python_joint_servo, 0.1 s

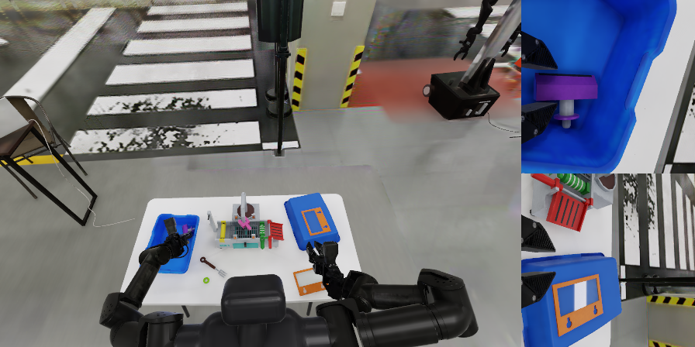R joints 9 -104 41 -148 -79 -26 -46, 377 -264 237, 83 10 -54, 8 -100 -6, 22. L joints -25 49 -30 -83 86 35 34, 557 374 32, 61 7 -79, 26 -96 11, 38. Camera -77 -35 1304, 64 -1 -77, -5 -100 -2
right.servo_j([0.158, -1.822, 0.711, -2.581, -1.383, -0.446, -0.804])
right.gripper.move(0.022)
left.servo_j([-0.435, 0.852, -0.530, -1.457, 1.495, 0.607, 0.599])
left.gripper.move(0.038)

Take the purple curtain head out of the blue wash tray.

left.servo_j([-0.456, 0.833, -0.541, -1.421, 1.475, 0.605, 0.581])
